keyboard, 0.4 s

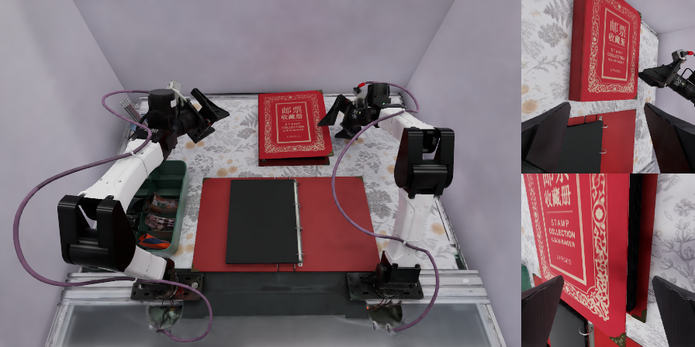R 230 765 645, -57 64 52, 74 67 -1, 91. L -144 617 555, 46 45 77, 64 -77 7, 80. Camera 852, -2 86 52, 100 2 0

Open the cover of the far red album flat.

L> r1 w1
